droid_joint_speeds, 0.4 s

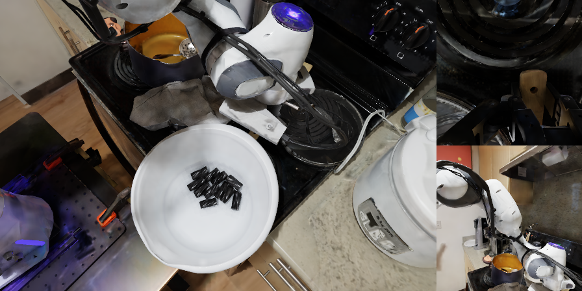R joints -20 32 -5 -116 3 145 -35, 531 -246 17, -6 0 -100, -11 99 1, 27. Camera 187 -409 660, 35 29 -89, 65 -76 0

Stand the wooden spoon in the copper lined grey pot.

[0.06, -0.48, -0.02, -0.02, -0.08, -0.46, 0.05, 1.00]
